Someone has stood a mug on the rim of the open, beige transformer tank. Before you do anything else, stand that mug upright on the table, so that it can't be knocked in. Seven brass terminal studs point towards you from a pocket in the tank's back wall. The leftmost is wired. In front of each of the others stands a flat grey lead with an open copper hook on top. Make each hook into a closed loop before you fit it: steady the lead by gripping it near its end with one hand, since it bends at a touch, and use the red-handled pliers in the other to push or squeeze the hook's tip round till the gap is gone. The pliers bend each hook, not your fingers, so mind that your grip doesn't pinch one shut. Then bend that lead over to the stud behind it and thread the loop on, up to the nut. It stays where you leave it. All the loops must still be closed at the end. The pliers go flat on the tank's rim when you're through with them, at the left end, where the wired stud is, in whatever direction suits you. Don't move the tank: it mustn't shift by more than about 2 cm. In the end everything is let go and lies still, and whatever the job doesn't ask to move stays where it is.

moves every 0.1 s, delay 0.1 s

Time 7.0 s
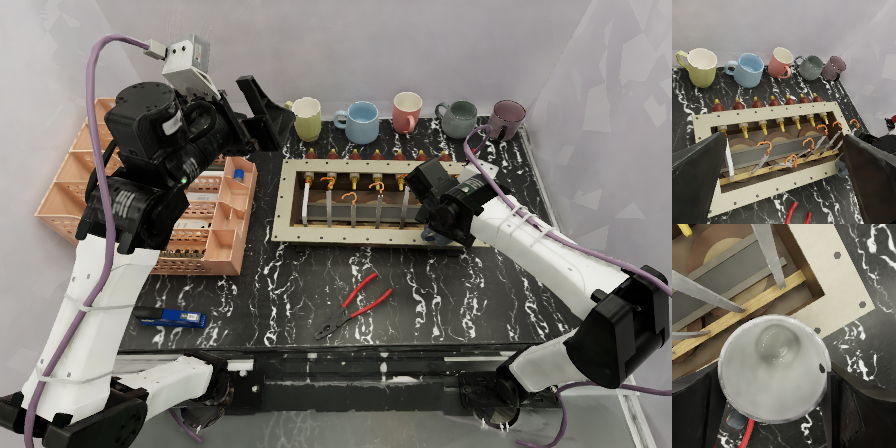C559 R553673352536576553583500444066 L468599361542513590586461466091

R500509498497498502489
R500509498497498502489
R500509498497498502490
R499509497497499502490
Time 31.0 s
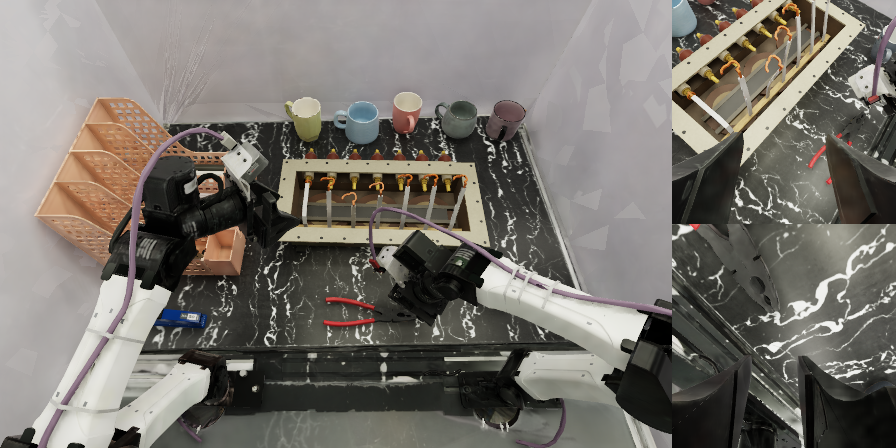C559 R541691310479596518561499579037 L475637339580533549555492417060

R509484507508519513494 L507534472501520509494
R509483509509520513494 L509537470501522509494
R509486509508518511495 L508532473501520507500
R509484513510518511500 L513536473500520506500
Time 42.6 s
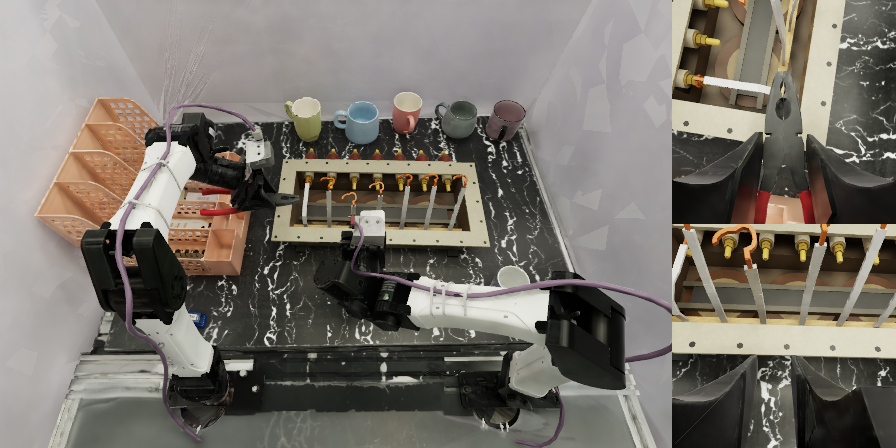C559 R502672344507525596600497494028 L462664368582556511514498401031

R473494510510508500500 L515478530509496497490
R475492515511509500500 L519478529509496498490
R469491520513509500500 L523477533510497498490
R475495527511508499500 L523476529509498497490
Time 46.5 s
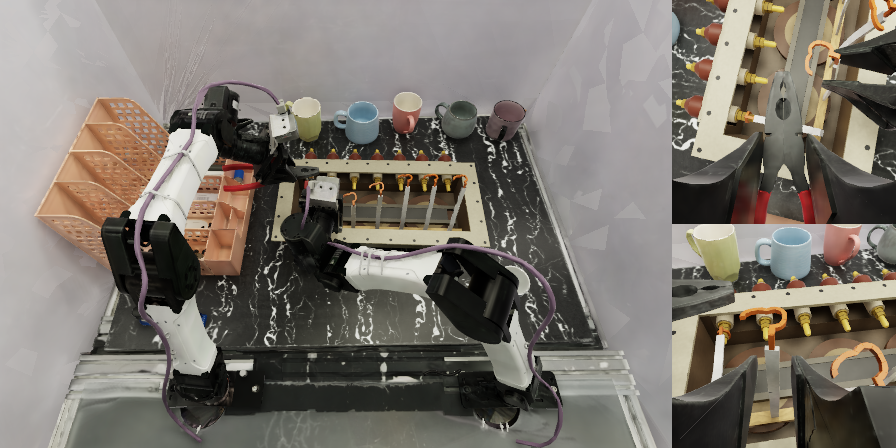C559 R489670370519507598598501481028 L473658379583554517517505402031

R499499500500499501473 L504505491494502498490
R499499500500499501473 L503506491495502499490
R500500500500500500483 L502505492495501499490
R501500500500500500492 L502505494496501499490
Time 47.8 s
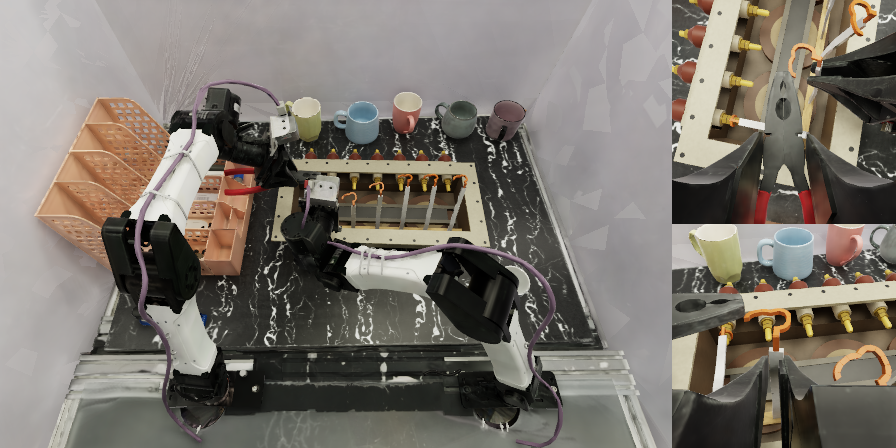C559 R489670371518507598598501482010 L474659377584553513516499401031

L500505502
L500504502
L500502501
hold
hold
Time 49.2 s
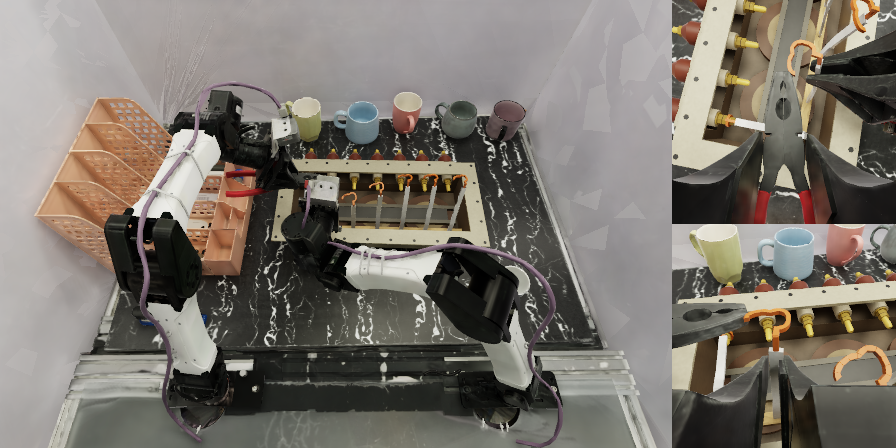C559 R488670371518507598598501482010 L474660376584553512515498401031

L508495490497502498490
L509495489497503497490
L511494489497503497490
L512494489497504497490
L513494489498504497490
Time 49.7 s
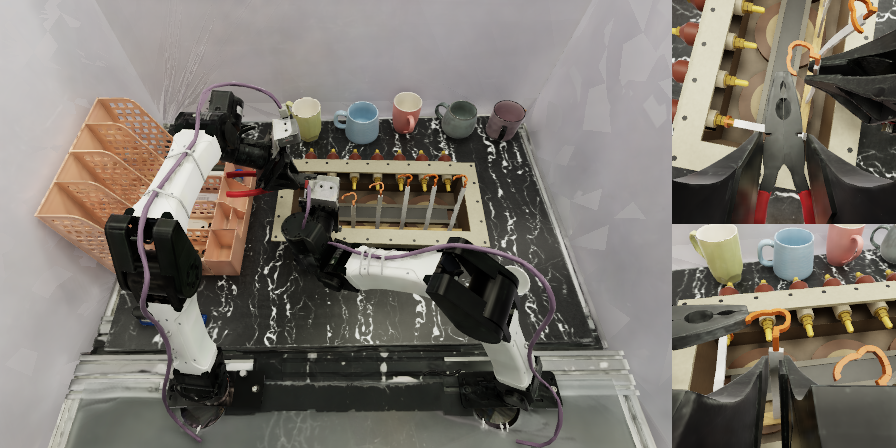C559 R489670371518507598598502482010 L475661376584553511514497401031

L513493490498504496490
L511493491498503496490
L509493492498503496490
L508493493499503497490
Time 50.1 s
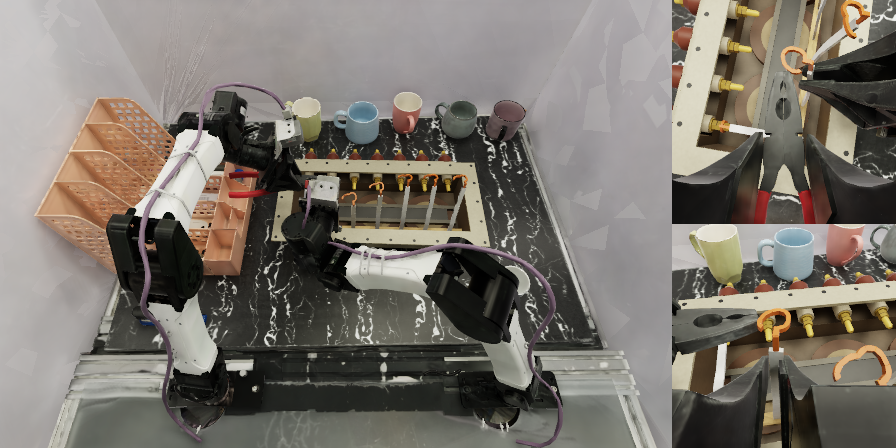C559 R489670371518507598598502482010 L476661375584553509513497401031

L508493493499502497490
L508493493499502497490
L507493494499502497490
L505494495499501497490
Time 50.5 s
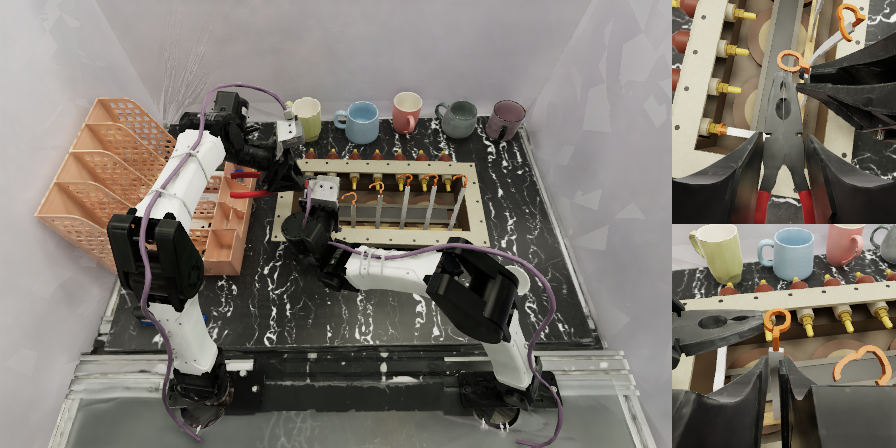C559 R489670371518507598598502481010 L477660375584553508512496401031

L504494495499501497490
L504494496
L504494496
L503495497
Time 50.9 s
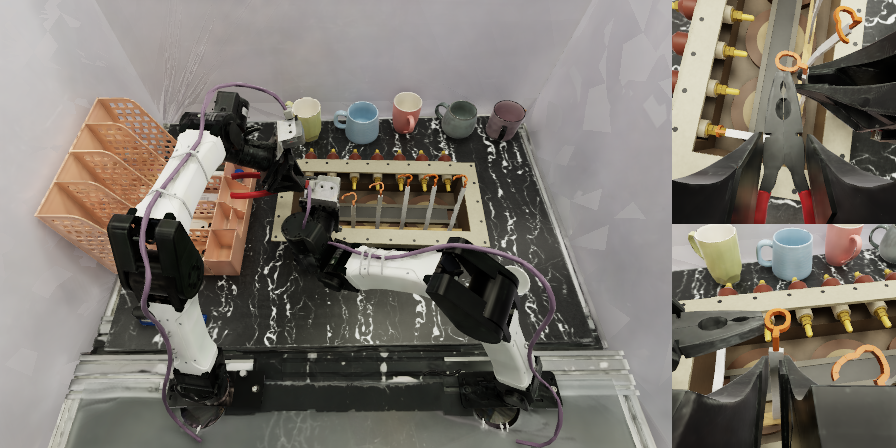C559 R489670371519507598598502481010 L477660374585552508512495401031

L503495497
L502496498
L502496498
R498500499 L501497499
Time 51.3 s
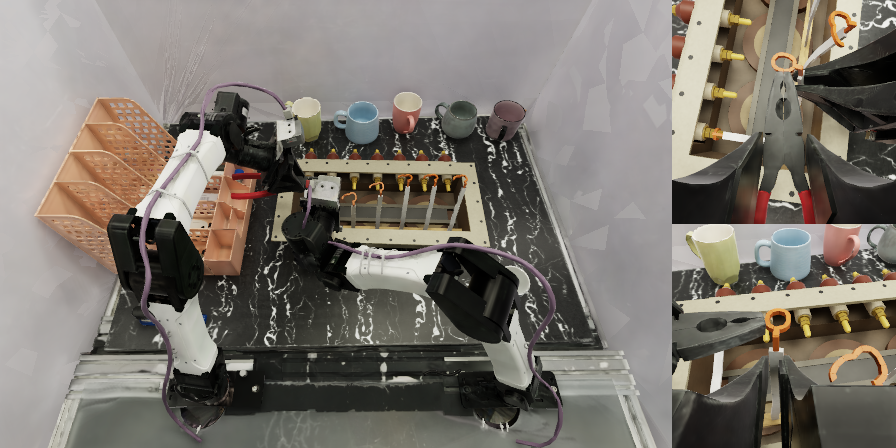C559 R489670371520507598598502480010 L478660373586551507511494401031

R497500499 L500498500
R498500499 L500498500
R498499499 L495498500
R498499499 L490497501
R498500495 L477497501
R498501492 L464496502
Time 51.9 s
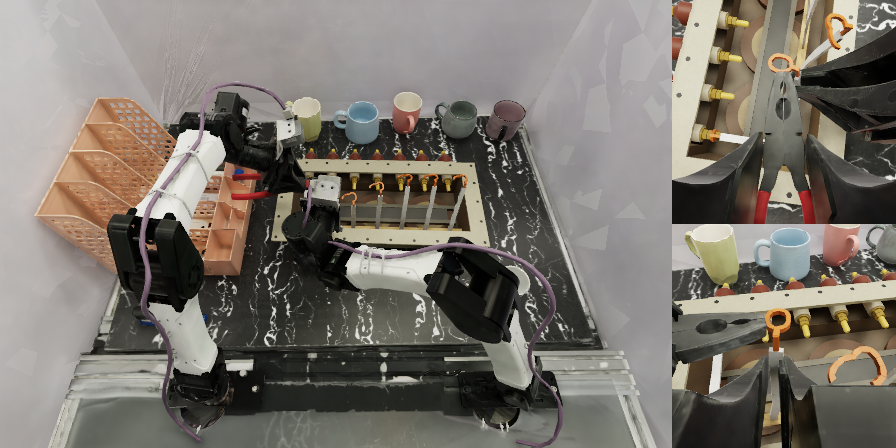C559 R489670371519507598598501481010 L478658372587549504509493401031

R498503482 L452497505
R498505472 L442501510503498504490
R498508467498501501492 L447511511501498506490
R499509467495502501492 L457521508498499507490
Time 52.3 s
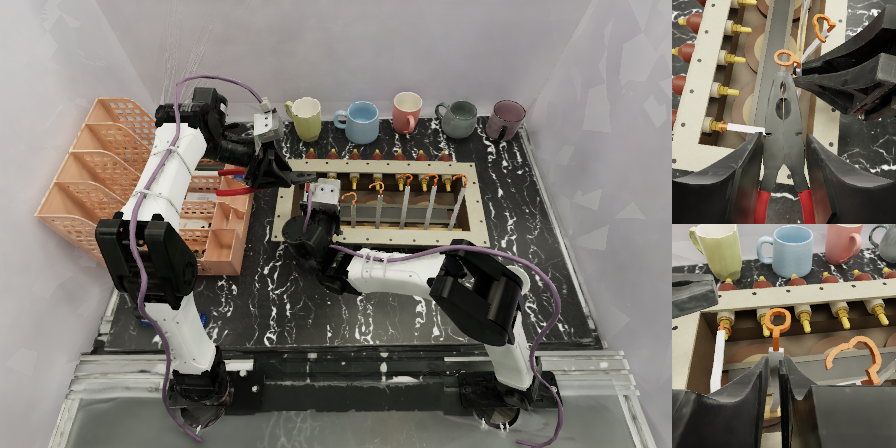C559 R489671366517508598599500483010 L468651373589545508510498400031

R499509480489502501492 L471526505495500507490
R500508491484502501492 L478525504495499507490
R500507502479502500492 L481522505496499507490
R501506507476502501492 L482520506497499507490
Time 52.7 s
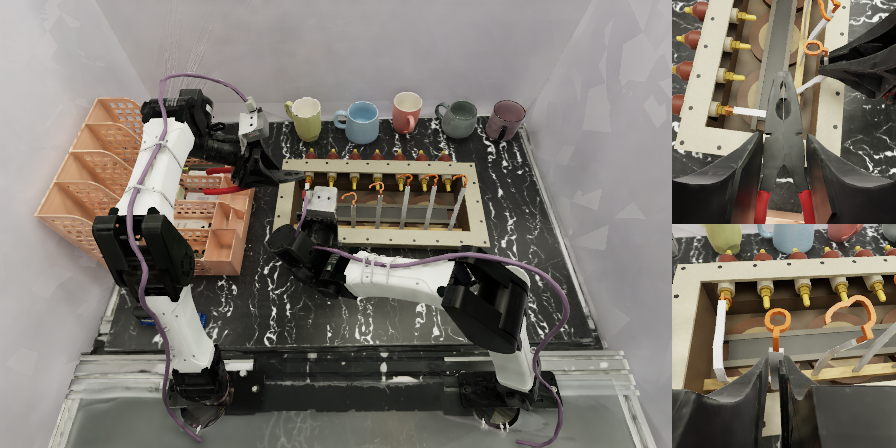C559 R488673362516525595599496485010 L465653372589545507509497400031

R500507509475502501492 L482520507497498507490
R501508509474502501492 L482520508497498507490
R500510508475502501492 L484521507497498506490
R500511507476502500492 L485518506498498506490
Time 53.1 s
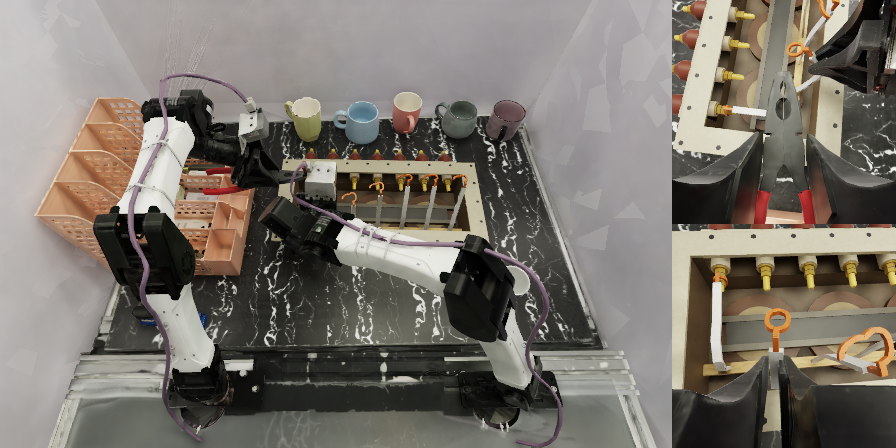C559 R488673366516546587599493485010 L464655373589546506508496400031

R500511505480501500492 L488513503499499506490
R500510502485501500492 L493507500499499505490
R500509500491501500514 L497503498499500504490
R500508499495502500510 L499501499
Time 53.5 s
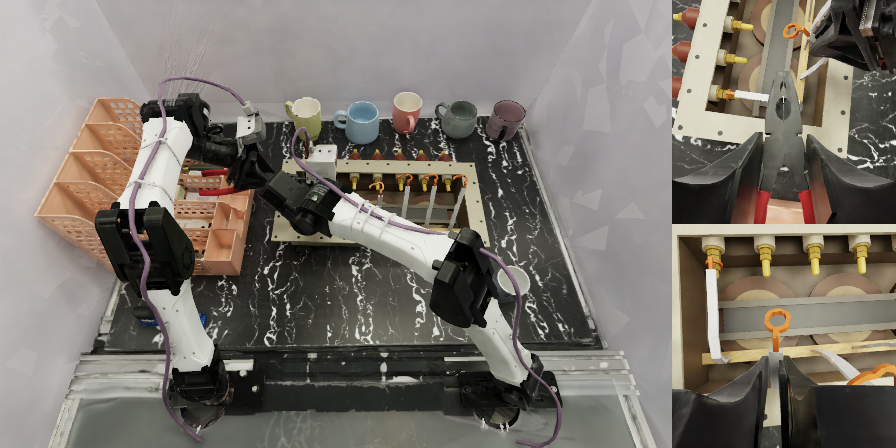C559 R488674366515562577599491487015 L461658374586550506510496401031

R500506500498502499509
R497505504
R496503506502503502500
R496503507503503502500
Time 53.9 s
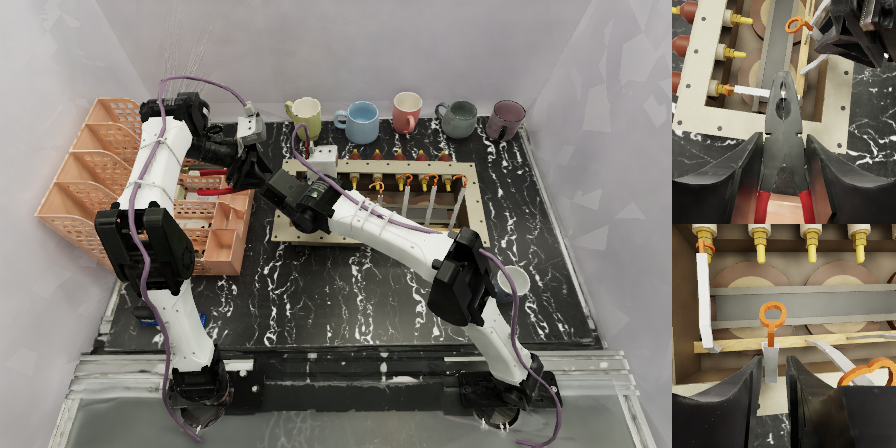C559 R488676365516564575599489488020 L461658374586551506510496401031

R497501502506503501500
R497498499508502501500
R498493491516501501500
R499492483521501500500
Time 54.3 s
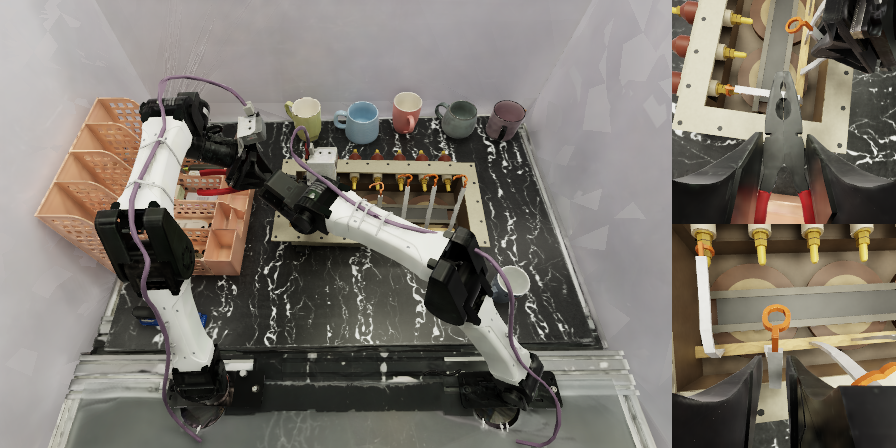C559 R489679366519562576598488485020 L461658374586551506510496401031

R496482477527497503500
R491466479531494508500
R493460488532490512500 L503500499501499500490
R493458496532488514500 L505499498502499500490
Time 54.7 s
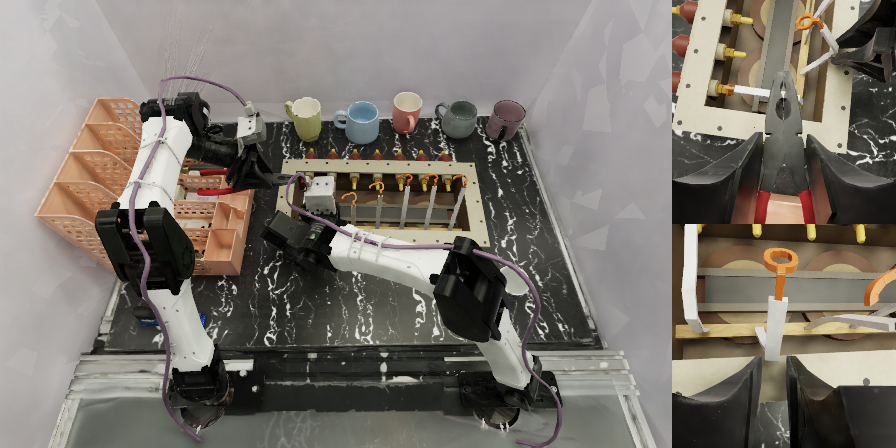C559 R490682356512545589599488492020 L461658374586551506510495401031

R493460499531486514500 L513499493507496501490
R490461498531484514500 L522496488512494503490
R498461494528485513500 L534488482519491505490
R509460491526486512500 L540476485527488506490
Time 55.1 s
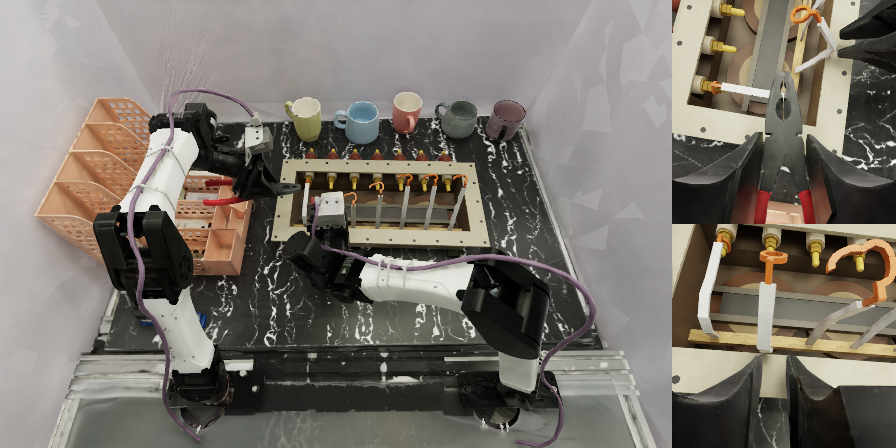C559 R492681355498526596600493504020 L467663367584554510514496401031

R509459493521490511500 L529474498526489504490
R515457496517492512500 L523478507524488503490
R517459499513494512500 L518485516521488502490
R526470498510495508500 L515495514519487504490
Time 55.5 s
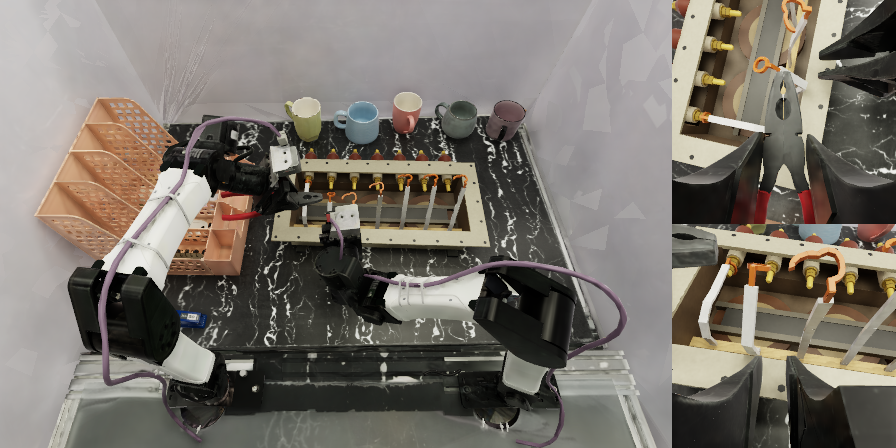C559 R497675353491513599600497510020 L476660362581554523520512403031

R523476505507496506504 L518493508517491504490
R515480512506497505500 L518484508518493503490
R508485512505497504500 L512480512518494502490
R503489510504496503500 L506482514516494501490
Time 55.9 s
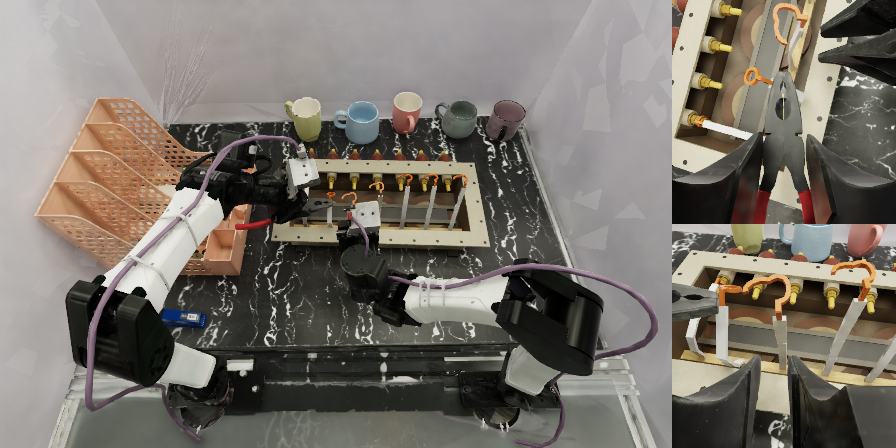C559 R503672356491510599600500509023 L482661359578556527521517404031

R500491508503496502500 L502485514514495500490
R499493508503496502500 L500486514513496500490
R498494509502497502500 L501485512513497500490
R497494508502497502500 L502484511513497500490
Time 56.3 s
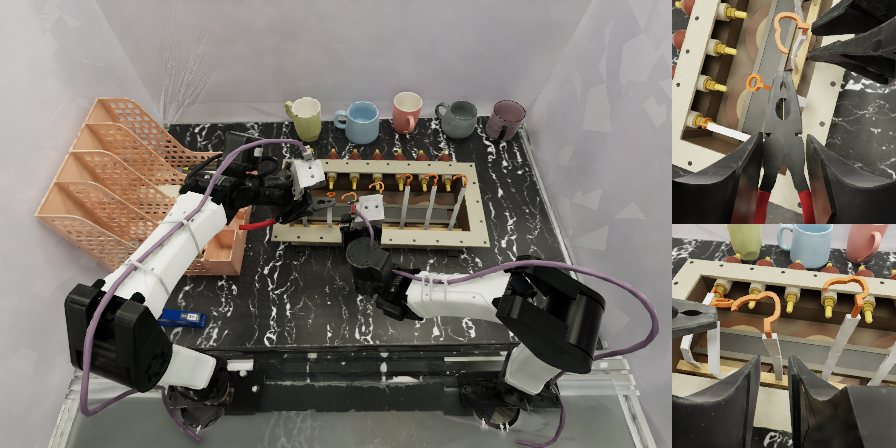C559 R503671359490509599600500510023 L482661360577557529523518404031

R495494508502497502500 L502484511513497499490
R494492509503497502500 L501484512513497499490
R494491507503497503500 L500483513513497499490
R495490505503497503500 L499483513513497499490
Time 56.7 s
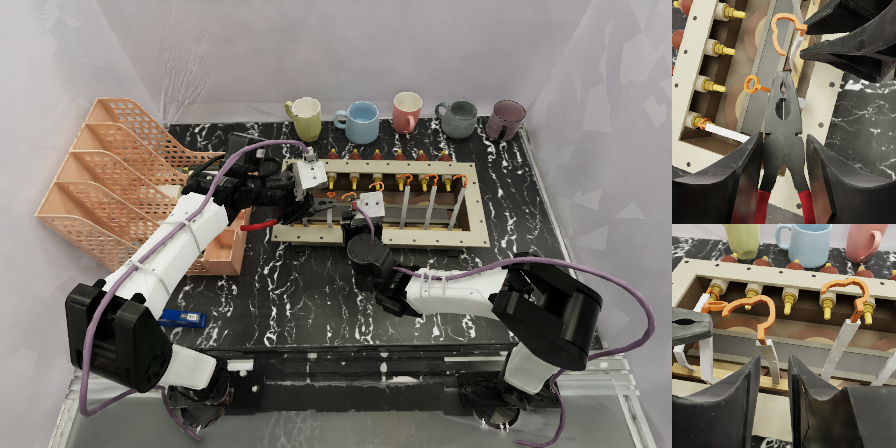C559 R503673361490510599599500510023 L483661359576558529523519404031

R495489503503497503500 L500483512513498499490
R495489503503497503500 L500483512512498498490
R495488502503498503500 L501485511510499498490
R495488502504498503500 L502489511508499498490
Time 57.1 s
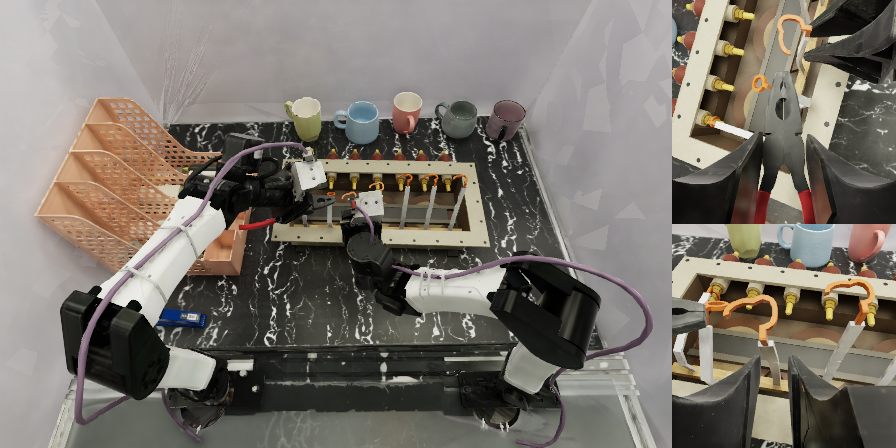C559 R503673361489510599599500511023 L482659360576555534524525406031

R496489502503498503500 L502494509505499499490
R497491502503499502500 L502498506503500499490
R499495501 L501499503
R499497500
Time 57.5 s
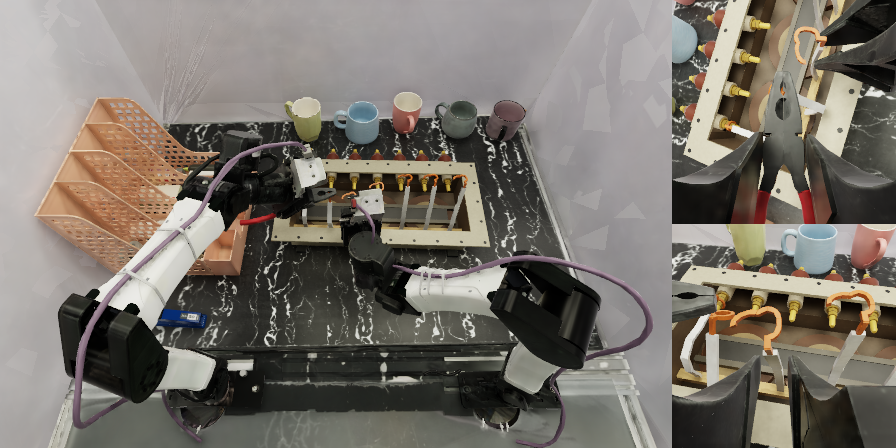C559 R502670361488507599599502512023 L483657363576552538525529408031

R500499500
L500502499
L500502499
L500502499
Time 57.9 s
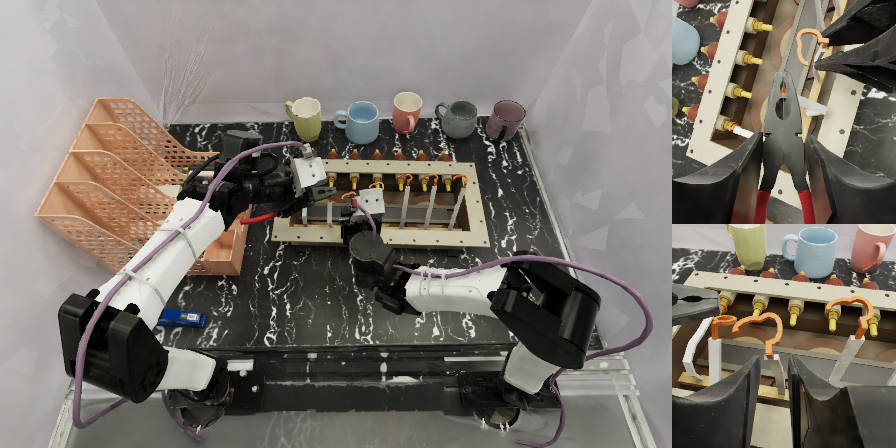C559 R502670361488506599599502512023 L483657363576552537525529408031

L501502498
L503502498
L505502497499502501490
L506502496
L507501496
L506502496
R500501500499500500478 L503502498
R500501500499500500478 L501501499
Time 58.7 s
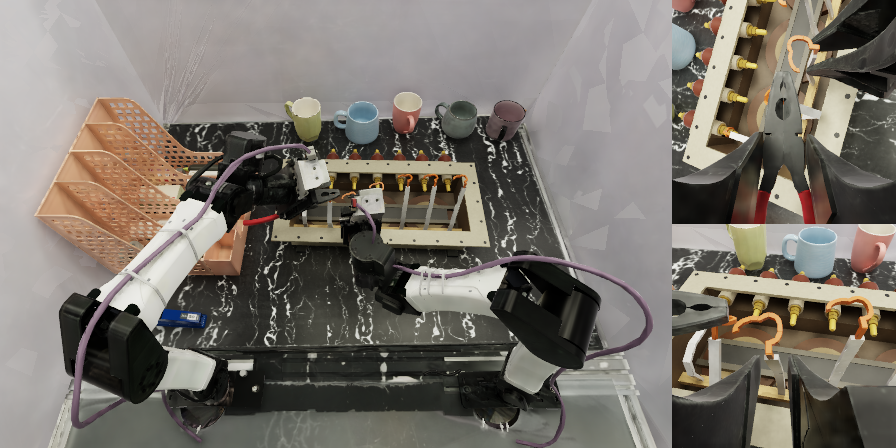C559 R502670361488507599599501512013 L485657361577552536523529407031

R500501500499500500485
R500501499499500500492
R500501499500500500492
R500501499500500500492
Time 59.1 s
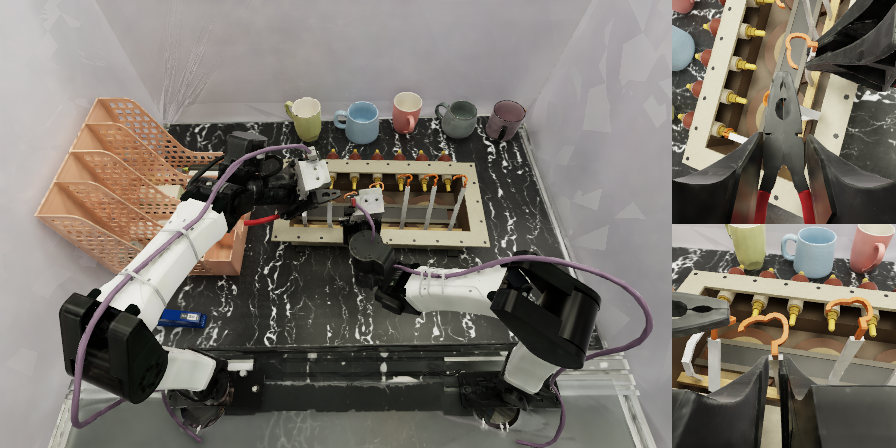C559 R502670362488507599599501512010 L485657361577552536523529407031

hold
hold
hold
hold
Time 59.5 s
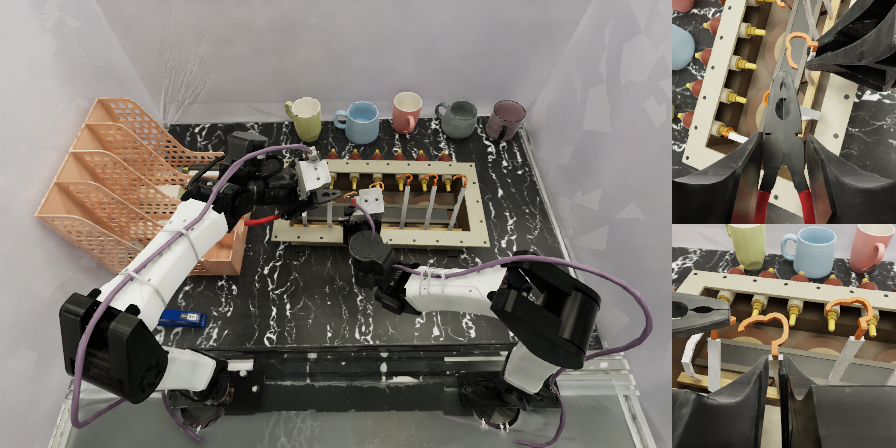C559 R502670362488507599599501512010 L485657361577553536524529407031

L501501500500501501490
hold
L503500500
L503499501502500501490
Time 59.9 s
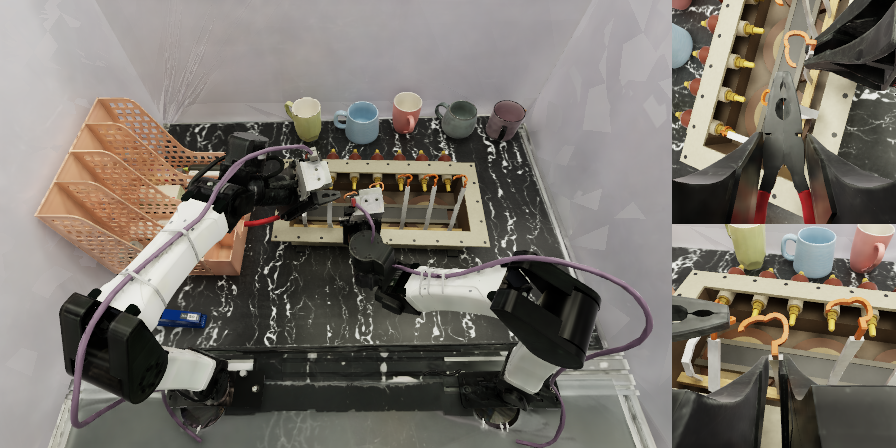C559 R502670362488507599599501512010 L485657361577554535523528407031

L503499502
L503499503
L503499503503500501490
L503498503503500501490
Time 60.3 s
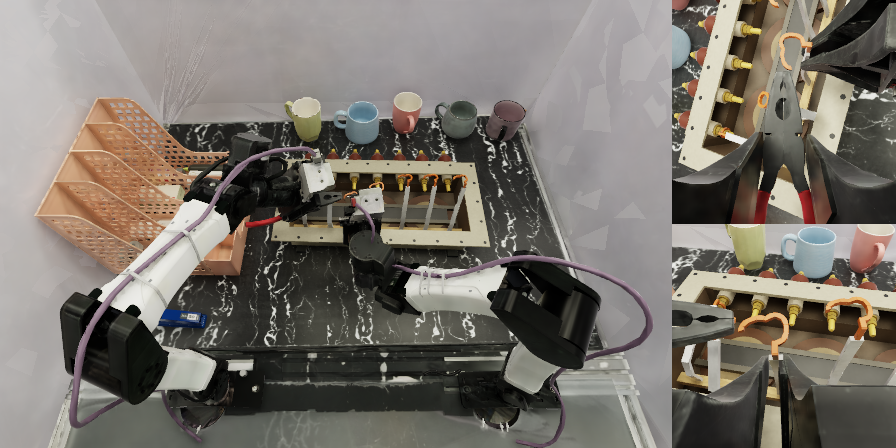C559 R502670362488507599599501511010 L486658360576555536523529407031

L505498502503501501490
L505498501503501501490
L506498501503501501490
L507498501503502501490
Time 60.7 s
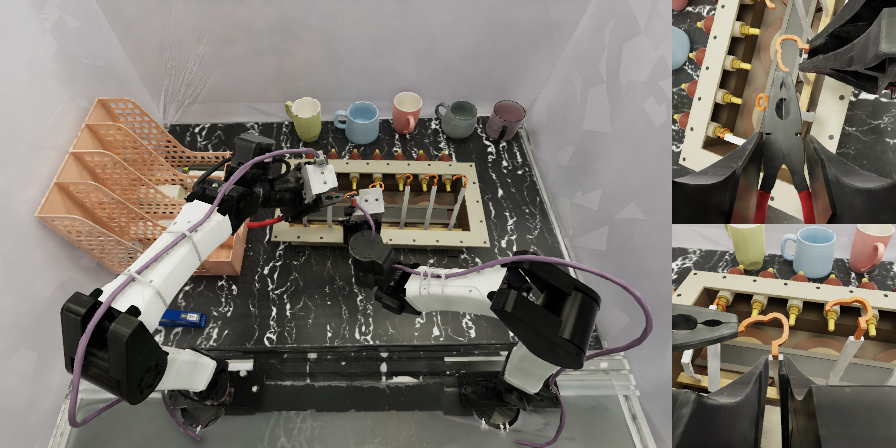C559 R503670362489507599599501511010 L487658360575556536522530407031

L508498500503502500490
L509498499503502500490
L510497499503502500490
L510497499503503500490
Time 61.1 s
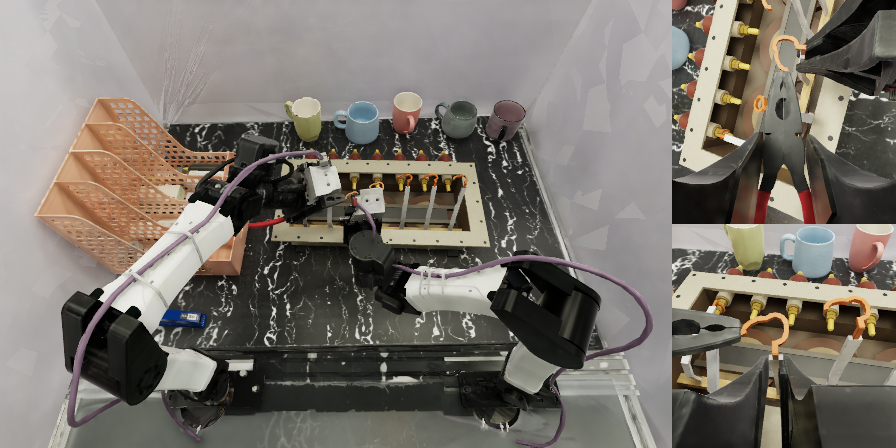C559 R503670362489507599599502511010 L488658359574556536521531407031

L511496500504503500490
L511495501505503500490
L511494502505502500490
L511494502505502499490
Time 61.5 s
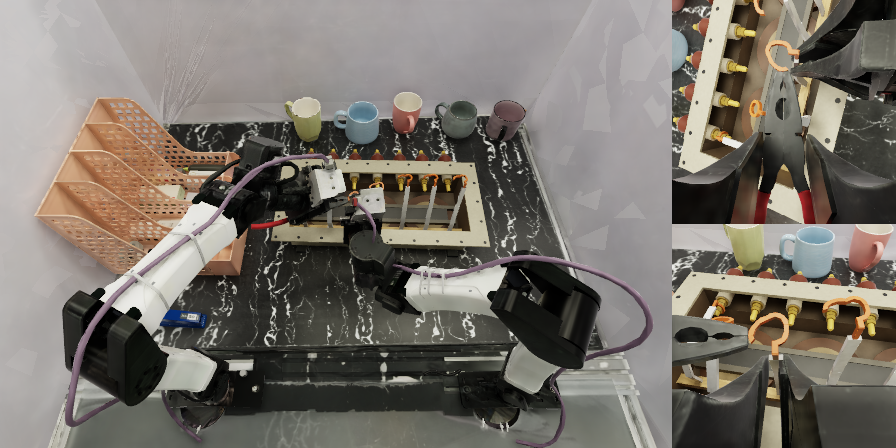C559 R503670362489507599599502511010 L490659358573558536520532407031

L509494503505502499490
L508493504505502498490
L507493504504502498490
L506493505504502498490
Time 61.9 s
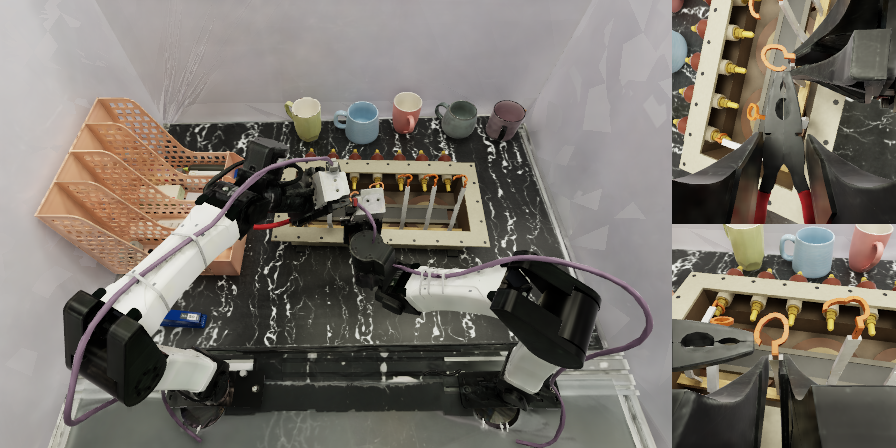C559 R503670362489506599599502511010 L491659358573558536519533407031

L506493505504502498490
L506493505504502498490
L506493504504502498490
L506493505504502498490
L506493504504502498490
L505493505504502498490
L504493505504501498490
L503493504503501498490
L502493504503501498490
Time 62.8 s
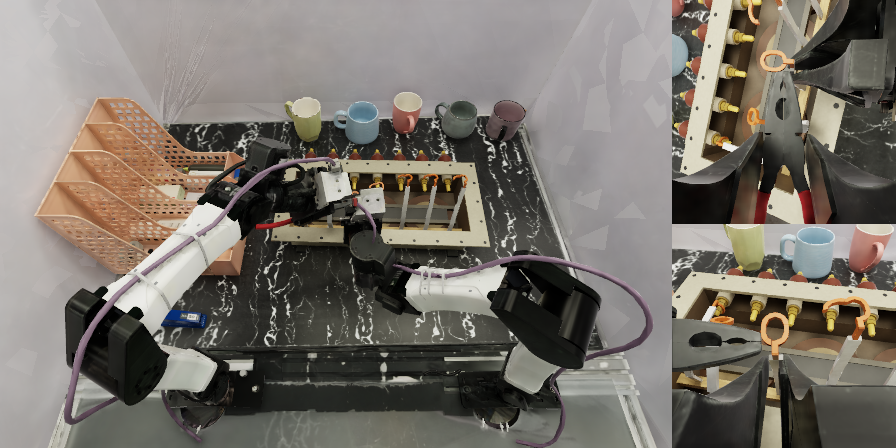C559 R503670362489506599599502511010 L491659358574557536519534408031

L502494503503501498490
L502494503503501498490
L503494503503500498490
L503493503503500499490
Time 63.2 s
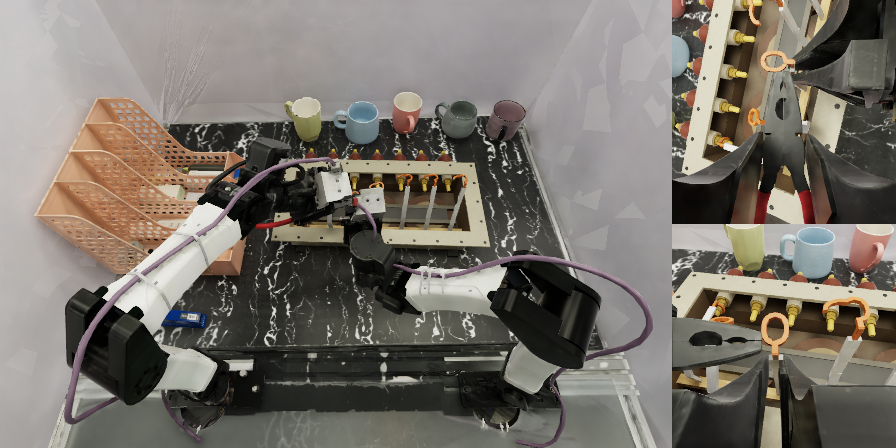C559 R503670362489506599599502511010 L492659359574557536518534408031

L505493503504500499490
L506493503505500500490
L507493503505500500490
L507494503505499501490
L506494503505499501490
R498501499 L505494503504499500490
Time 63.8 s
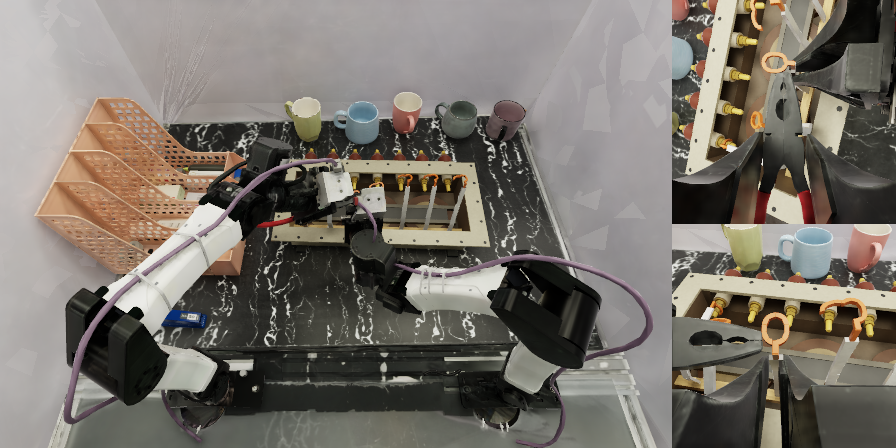C559 R504670362490506599599502510010 L492658359573557537518536408031

R498501499 L504494503503500500490
R497501499 L504495503503500500490
R497501499 L504495503503500500490
R497501499 L504495503503500500490
R497501499 L503495503503500500490
R498501499 L503495503503500500490
R498501499 L503495503503500500490
R498501499 L503495503503500500490
R498501499 L503495503503500500490
R498501499 L503495502503500500490
R498501499 L496495503503500500490
R498501499 L488494503503500500490
R498501495 L473494504503500500490
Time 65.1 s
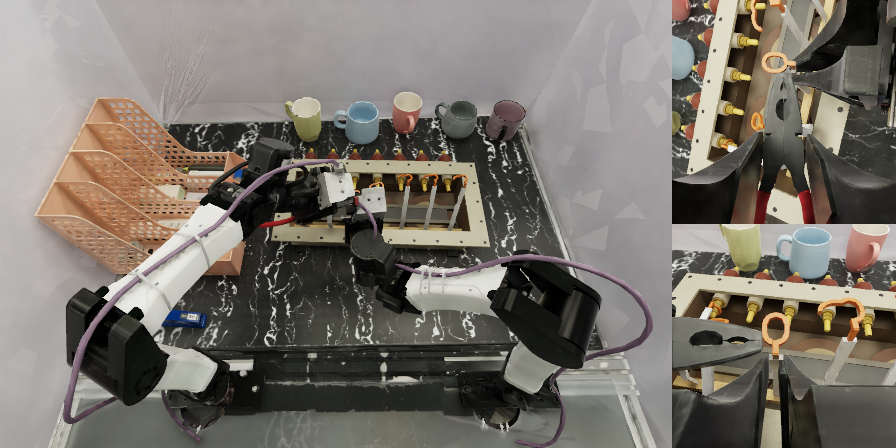C559 R504670362490506599600502510010 L492658359573557537518537409031

R498502492 L460494503
R498502490499500501492 L452496501
R501503484499502503492 L445503491497499502490
R502504478499504505492 L446509483493500503490
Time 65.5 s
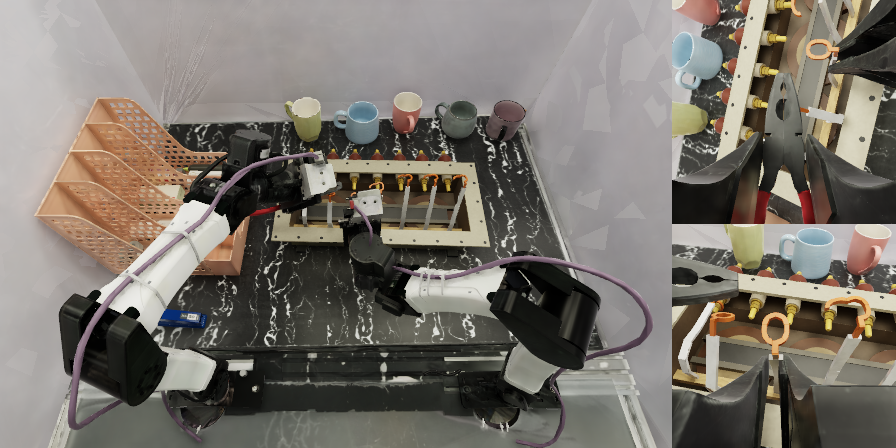C559 R503670359489506599599497511010 L481652367576548544520547414031

R503505474498504506492 L449516477490501504490
R503504478494506506492 L456521474487501504490
R503502484490507508492 L464522472485501504490
R503499496483508509492 L477520471485502503490
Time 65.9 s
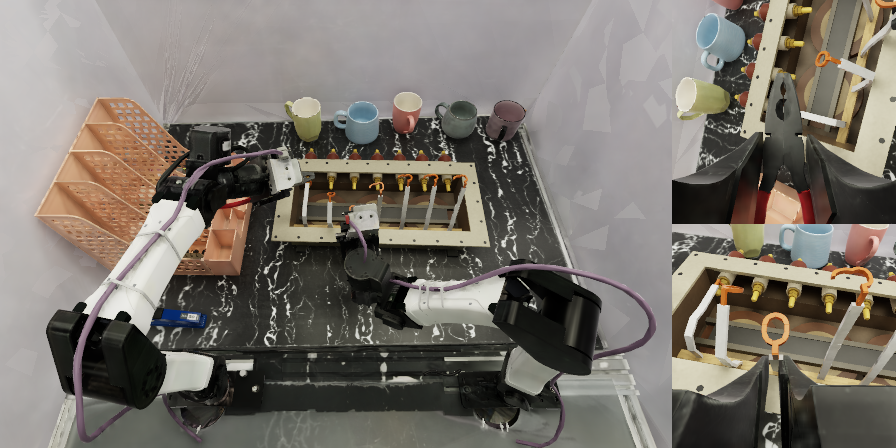C559 R502673353490510599599495510010 L470652368575548546520549415031

R502495507478510509492 L486518471485501502490
R502493513474510509492 L492518472486501501490
R502493516472509510492 L493519472485500501490
R502494516471509511492 L493519473485499501490
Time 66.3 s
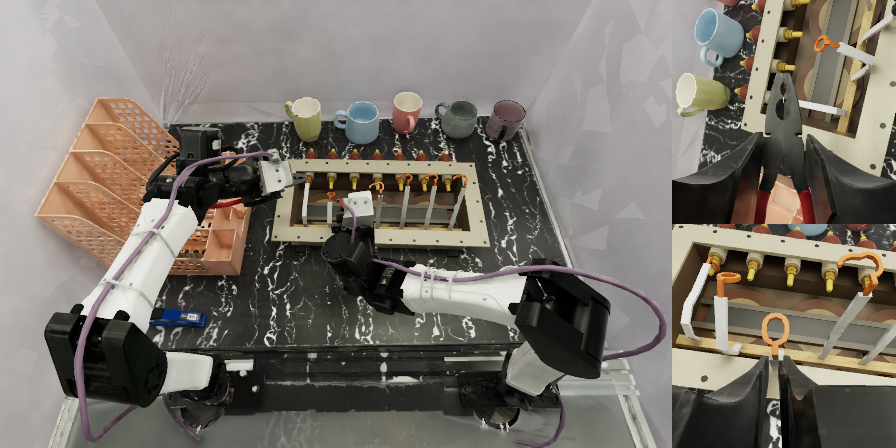C559 R501672356496535594600497505010 L468651367575548544518550415031

R501496516471509511492 L492519473484499502490
R501499515471509510492 L492519474485499502490
R501502514470509509492 L494518476486499501490
R500504514470508508492 L496516480488499501490
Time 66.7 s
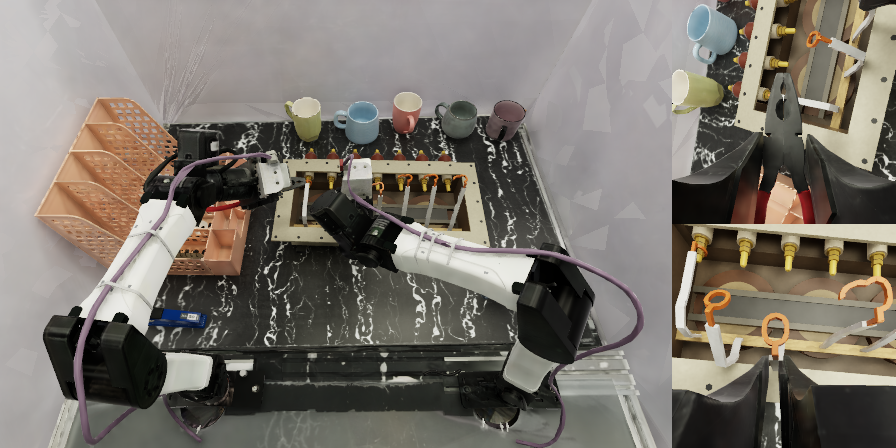C559 R501671360500556583600498502010 L466652365575551543518547413031

R499505513470508508492 L498515483489500501490
R500507513471508508492 L499515486490500501490
R501508512471508508492 L500514489491500500490
R501507509476508507492 L500511493494500500490
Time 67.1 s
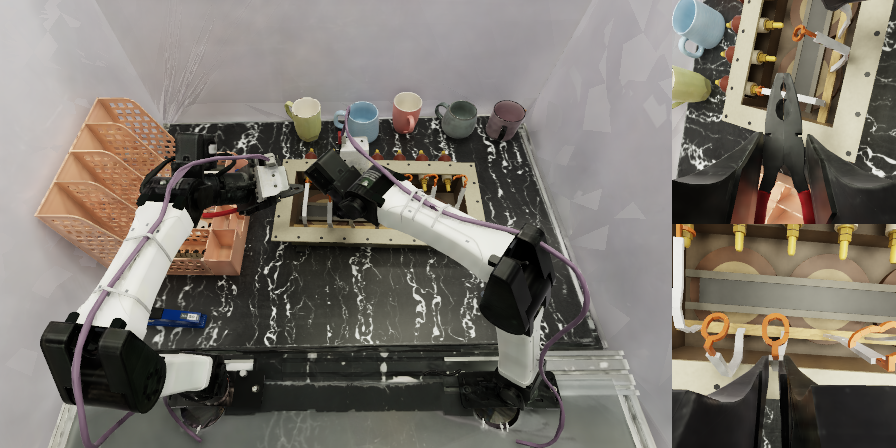C559 R500672365500577564600500501010 L466654362574554540518542411031

R502507506481508506492 L500508497496500500490
R503505502489508505514 L500506499
R505504502494509504510 L500504500
R505501503497509503509 L501503501
